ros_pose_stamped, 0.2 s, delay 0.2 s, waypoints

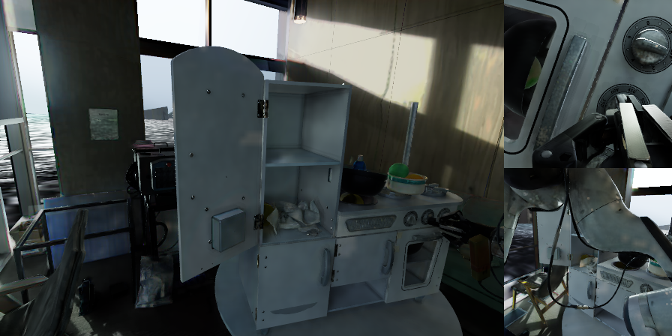R 467 -419 396, 100 -2 -8, 9 34 94, 8. Camera 56 496 746, 87 -45 -22, -45 -89 3
pose: {position: {x: 0.4666, y: -0.4190, z: 0.3961}, orientation: {x: 0.429, y: 0.598, z: 0.381, w: 0.559}}
gripper: {position: 0.0084}

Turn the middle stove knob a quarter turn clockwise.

pose: {position: {x: 0.4654, y: -0.4170, z: 0.3991}, orientation: {x: 0.509, y: 0.479, z: 0.533, w: 0.477}}
gripper: {position: 0.0002}
